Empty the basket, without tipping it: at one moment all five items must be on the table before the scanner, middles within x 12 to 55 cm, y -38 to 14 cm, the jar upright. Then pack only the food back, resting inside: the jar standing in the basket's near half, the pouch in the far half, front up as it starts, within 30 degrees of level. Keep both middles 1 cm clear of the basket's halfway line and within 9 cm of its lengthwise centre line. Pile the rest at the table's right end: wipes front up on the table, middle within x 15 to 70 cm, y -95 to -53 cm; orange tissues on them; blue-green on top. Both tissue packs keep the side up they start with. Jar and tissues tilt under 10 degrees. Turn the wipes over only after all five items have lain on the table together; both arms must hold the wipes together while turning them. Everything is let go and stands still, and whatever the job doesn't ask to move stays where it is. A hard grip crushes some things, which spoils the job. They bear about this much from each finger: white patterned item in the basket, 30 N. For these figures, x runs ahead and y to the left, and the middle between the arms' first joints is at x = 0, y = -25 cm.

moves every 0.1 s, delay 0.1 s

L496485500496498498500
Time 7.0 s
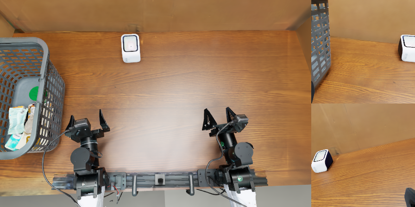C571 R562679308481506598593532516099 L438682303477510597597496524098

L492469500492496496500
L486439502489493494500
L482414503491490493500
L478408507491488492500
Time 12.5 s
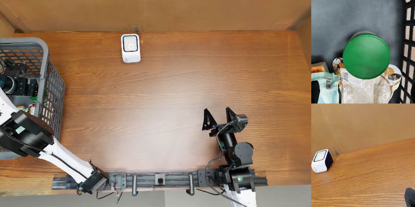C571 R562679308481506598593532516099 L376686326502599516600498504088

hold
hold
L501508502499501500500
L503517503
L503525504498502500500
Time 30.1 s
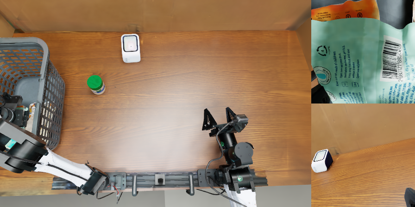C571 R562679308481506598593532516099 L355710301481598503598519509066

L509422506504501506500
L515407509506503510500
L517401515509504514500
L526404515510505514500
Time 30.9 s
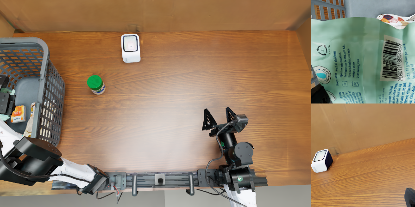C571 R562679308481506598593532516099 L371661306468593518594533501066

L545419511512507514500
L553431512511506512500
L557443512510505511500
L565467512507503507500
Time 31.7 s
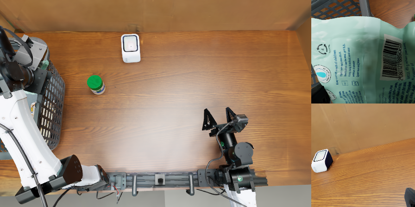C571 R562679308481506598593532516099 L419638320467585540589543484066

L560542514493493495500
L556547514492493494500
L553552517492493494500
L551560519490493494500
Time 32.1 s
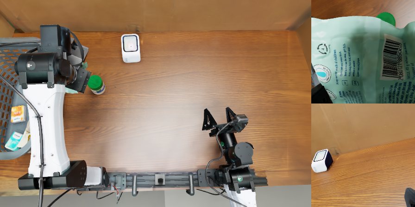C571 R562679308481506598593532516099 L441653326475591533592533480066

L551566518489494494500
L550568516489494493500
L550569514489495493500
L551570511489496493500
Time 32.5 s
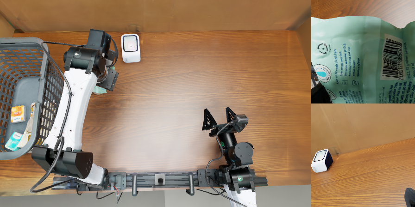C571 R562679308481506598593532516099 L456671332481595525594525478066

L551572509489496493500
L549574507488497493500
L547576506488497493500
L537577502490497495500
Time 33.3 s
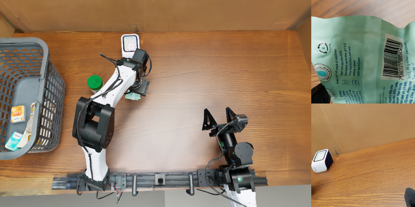C571 R562680308481506598593532516099 L481714339494599512597509477065

L499533491496499503500
L499524492496499503500
L499517491496500503500
L499512492497500503500
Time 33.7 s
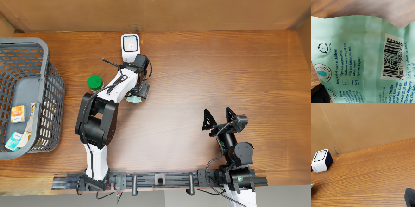C571 R562680308481506598593532516099 L481720339493599511597509478065

L499511492497500502500
L499511492497500502500
L499510493497500503500
L499508495498500502500
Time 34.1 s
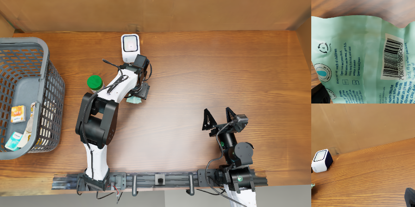C571 R562680308481506598593532516099 L481721338493599509597509477065

L499506496
L499503498
hold
hold
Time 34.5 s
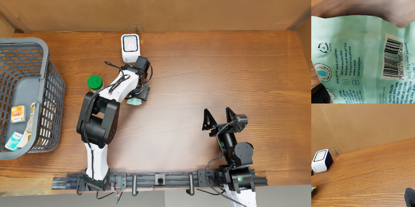C571 R562680308481506598593532516099 L481723337493599508597509478065

hold
hold
hold
L499500501500500501515
L499500501500500501515
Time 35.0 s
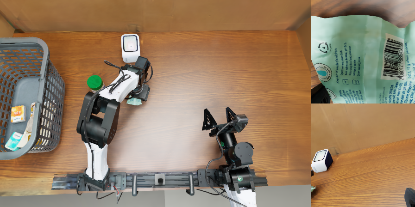C571 R562680308481506598593532516099 L481723337493599508597509478071

L499500501500500501509
hold
hold
hold
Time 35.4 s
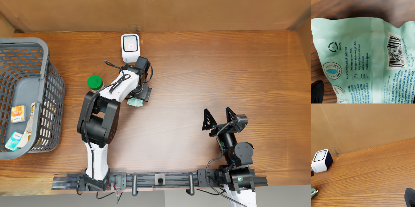C571 R562680308481506598593532516099 L481723337492599508597510478080

L503480502
L505462504
L503437509505499499500
L498420512508499498500
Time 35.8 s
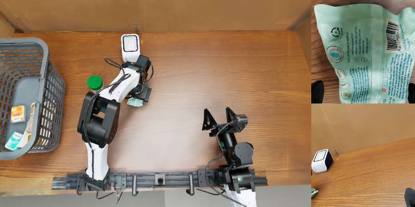C571 R562680308481506598593532516099 L481714335489599502597511477080

L481412507512498498509
L467408507516498498509
L452412501516497499509
L443418498515498501506
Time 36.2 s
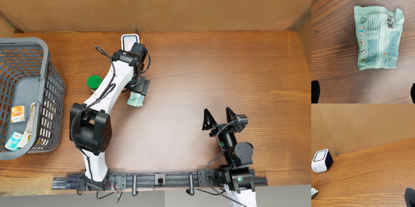C571 R562680308481506598593532516099 L473692334489599509597512481090

L440423494515499502508
L440425491515500503506
L439426487515500503500
L438427485515500504500
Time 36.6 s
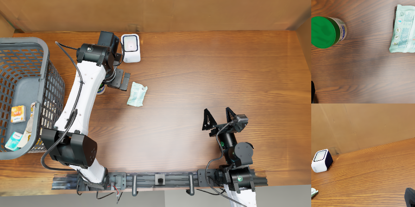C571 R562680308481506598593532516099 L451669331486597520598516489098

L436431482515500504500
L435434480515500505500
L433440477514501505500
L434444475514501505500
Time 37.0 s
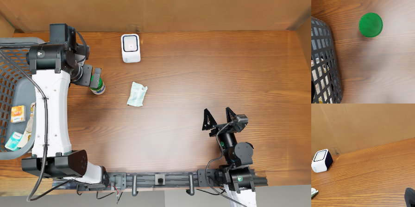C571 R562680308481506598593532516099 L427652325479593530597523498098

L433451473513502504500
L434456472513503504500
L435463471512504503500
L436469471511505503500
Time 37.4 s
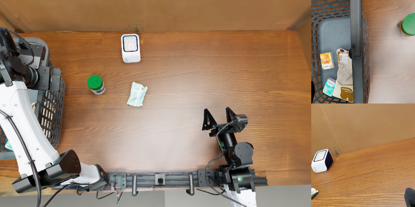C571 R562680308481506598593532516099 L404642317473589537596526508098

L441484475508506501500
L445499480504507499500
L455519484500508495500
L462530485498508493500
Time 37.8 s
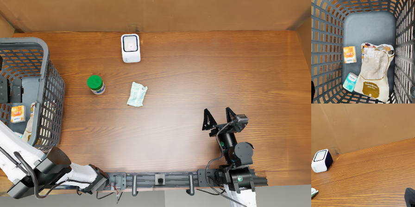C571 R562680308481506598593532516099 L382642308473588538596524512098

L473547484495508492500
L480563483492508490500
L491576481489507489500
L498578481489506489500
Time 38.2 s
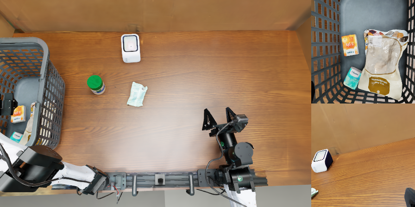C571 R562680308481506598593532516099 L373665301485595529599514505098

L504568482487506486500
L505556482484506485500
L502539486484506484500
L501528489484506484500
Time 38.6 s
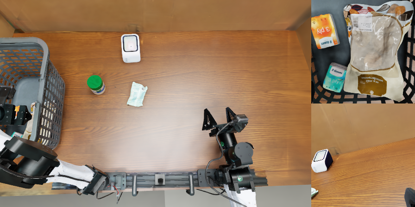C571 R562680308481506598593532516099 L376683297504599512600496500098

L494526497489505489500
L491531501492505493500
L496522500496504496500
L497509500499503498500
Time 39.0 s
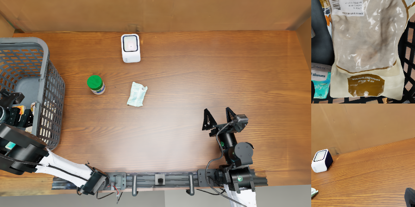C571 R562680308481506598593532516099 L375694295517598497598483499098

L498497501
L498495501
L498495502502502501500
L498495502502502501500
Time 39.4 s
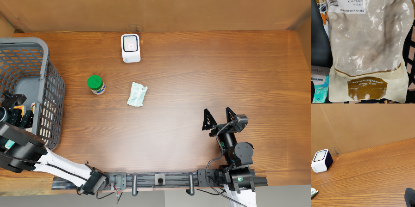C571 R562680308481506598593532516099 L374694295517598497598483498098

L498496502
L499497501
L500498500
hold
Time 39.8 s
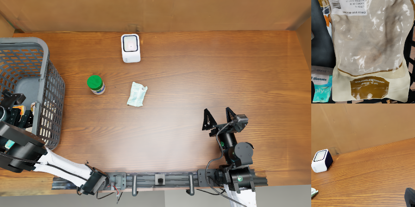C571 R562680308481506598593532516099 L374694295516599498599484496098

hold
hold
hold
L501499501
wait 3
L503505502
L505512502500501499500
L507518501
L510522500499501497500
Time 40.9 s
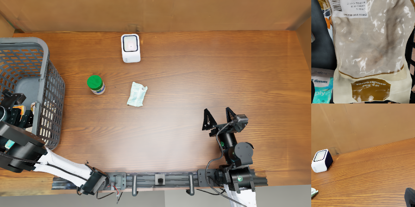C571 R562680308481506598593532516099 L374696296516599498599484496098

L509522500
L508522499
L507522498
L507523498
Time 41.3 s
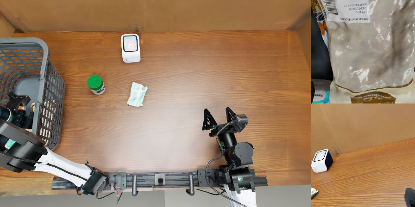C571 R562680308481506598593532516099 L374703296517599499599483495098

L507522498
L507523498
L507523497498501498500
L508524497498501498500
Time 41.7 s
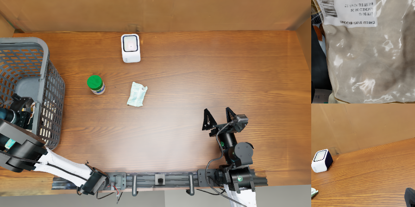C571 R562680308481506598593532516099 L374707297515599500599485495098

L508525497497501497500
L508524496497501497500
L508520496497501497500
L508518496497501496500
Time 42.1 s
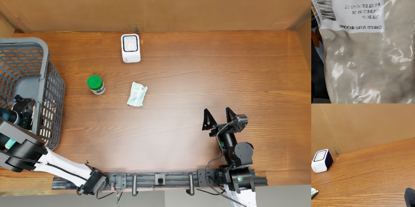C571 R562680308481506598593532516099 L374710297515599500599485495098

L508515496497501497500
L507514497497501497500
L507514496497501497500
L507513496497501497500
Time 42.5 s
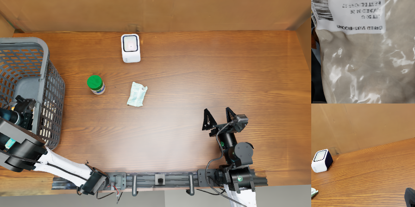C571 R562680308481506598593532516099 L375711297516599500599484495098

L506512497497500497500
L503508498
L501504499
hold
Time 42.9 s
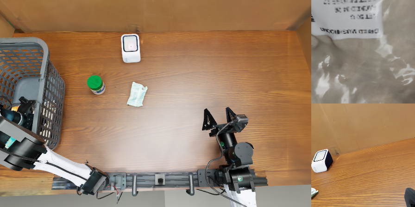C571 R562680308481506598593532516099 L376714296518598498598482495098

hold
hold
L500500499499500500495
L500500499500500500495
L500500499500500500490
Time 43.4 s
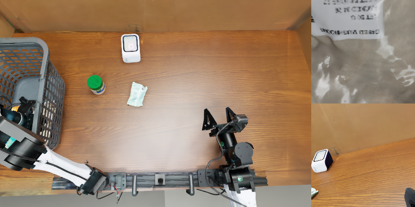C571 R562680308481506598593532516099 L376714296518598498598482495096

L500500499500500500495
L500500499500500500495
L500500499500500500495
L500500499500500500505
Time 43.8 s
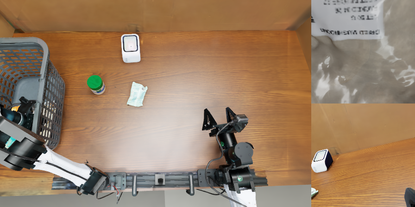C571 R562680308481506598593532516099 L376714296519598497598481495096

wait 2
L496490501
L493480503500500501500
L488466507501500504500
L484456511502500507500
L481449516504499511500
L481445520506499513500
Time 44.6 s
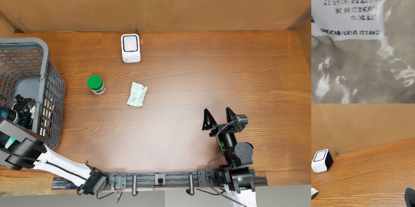C571 R562680308481506598593532516099 L374704297516599496598484494096

L487458516506499511500
L490470511505499508500
L493478506504499506500
L493478506504499506500
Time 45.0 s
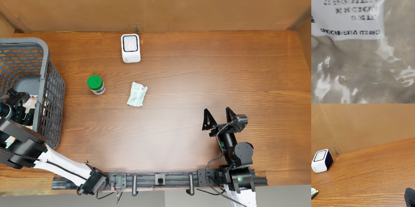C571 R562680308481506598593532516099 L372700299513599497599487494096

L493478507504499506500
L493478507504499506500
L495482505504499505500
L499487503503500503500
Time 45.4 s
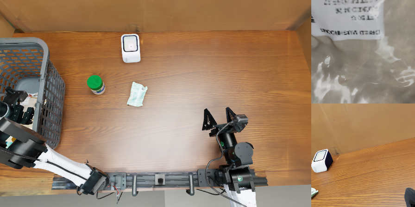C571 R562680308481506598593532516099 L371697300510600499599490495096

L500490502502500502500
L500493502
L500497501
hold
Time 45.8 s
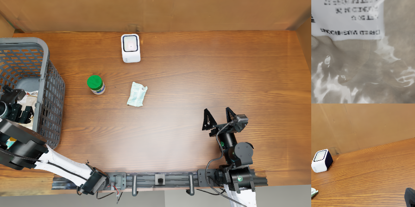C571 R562680308481506598593532516099 L371695301508600500600492495096

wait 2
L498481506502499506500
L496462511504499511500
L494438517508498520500
L493425519510497526500
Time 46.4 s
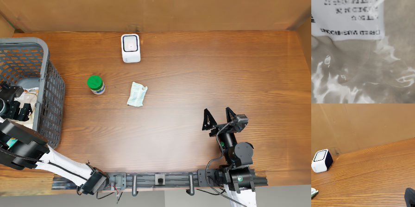C571 R562680308481506598593532516099 L370685305499600505600502494096

L492420512512496527500
L489422505513496526500
L488425494514496522500
L488426488516496519500
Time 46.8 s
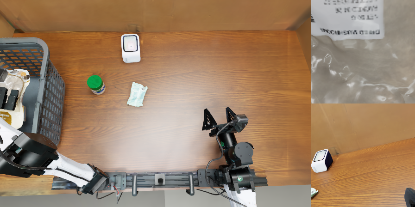C571 R562680308481506598593532516099 L369656308470593521595531499096

L501428485517498516500
L513430481517499513500
L531435485517502511500
L541439490517503510500
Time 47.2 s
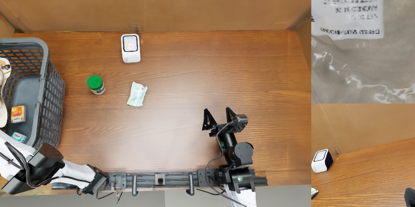C571 R562680308481506598593532516099 L375628302451578540586550509096

L553450496516503507500
L560459501514503504500
L566479505511503497500
L565495506508501492500
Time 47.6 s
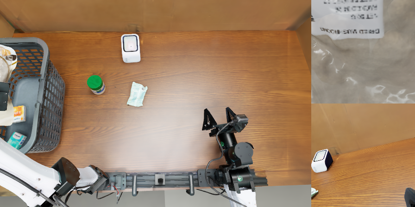C571 R562680308481506598593532516099 L396613302450566556584554511096

L563518507504498487500
L560537507499496483500
L554551507494494482500
L549557508492492482500
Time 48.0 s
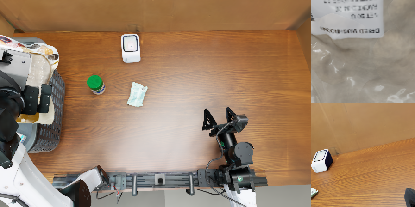C571 R562680308481506598593532516099 L426620302467571562592539504096

L542566505487491482500
L538571503484491481500
L527578498480492481500
L519584494476494481500
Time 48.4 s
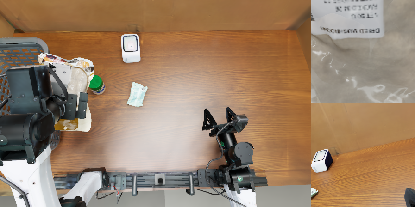C571 R562680308481506598593532516099 L439641300480586547598522502096

L511586489475497481500
L507588486476499481500
L501588487477501482500
L500588488477504483500
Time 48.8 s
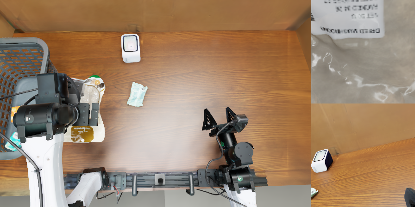C571 R562680308481506598593532516099 L440668295495597524600505503096

L500588499478507484500
L501590508479508484500
L502589513481508485500
L503586511483507487500
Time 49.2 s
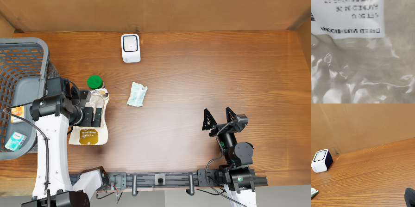C571 R562680308481506598593532516099 L439694300509599508600491498096

L504573505487505490500
L504563497489504492500
L503551491492502495500
L503544488493501496500
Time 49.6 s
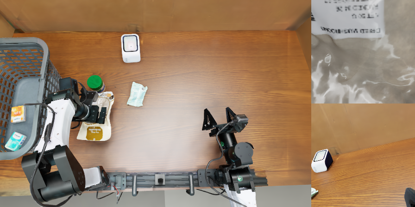C571 R562680308481506598593532516099 L439710304513599503599487495096

L503538486493501496500
L503535486493501496500
L502528486493501496500
L502522485493501497500
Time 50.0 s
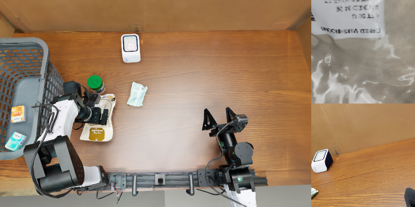C571 R562680308481506598593532516099 L440715304514599503599486495096

L502518486493501497500
L502517486494500497500
L502517486494500497500
L502517486494500497500
L502513489495501498500
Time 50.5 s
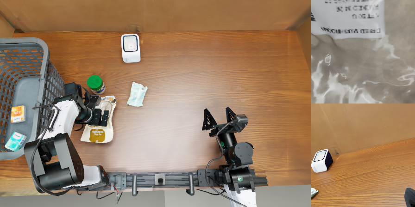C571 R562680308481506598593532516099 L440718302515599499599485496096

L501507495497501499500
L500503498
hold
hold
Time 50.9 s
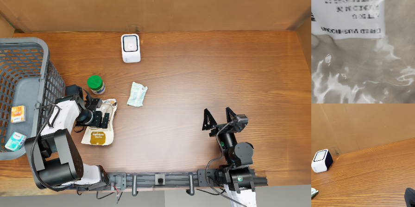C571 R562680308481506598593532516099 L440719300516599497599484495096

hold
hold
L500500500500500500514
hold
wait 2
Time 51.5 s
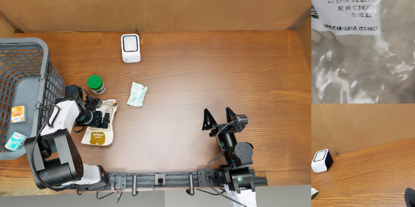C571 R562680308481506598593532516099 L440719300516599497599483495098

hold
hold
L496483506
L492466512
L488441525504498502500
